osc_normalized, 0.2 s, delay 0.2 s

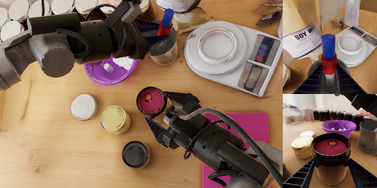R 329 -19 42, 52 83 -19, 85 -53 0, 72. L 503 -39 101, 42 -71 -56, -86 -50 -1, 30. Camera 163 -205 740, 26 30 -92, 9 -95 -28

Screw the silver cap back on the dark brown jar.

[0.000, 0.000, 0.000, 0.000, 0.000, 0.000, 0.40, 0.002, 0.000, 0.002, 0.000, 0.000, 0.000, 0.12]
